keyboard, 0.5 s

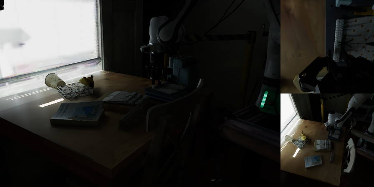R 88 374 1262, -1 100 0, 76 1 -65, 38. Camera 449, 0 33 95, 100 0 0

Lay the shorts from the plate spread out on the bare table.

> r17 s1
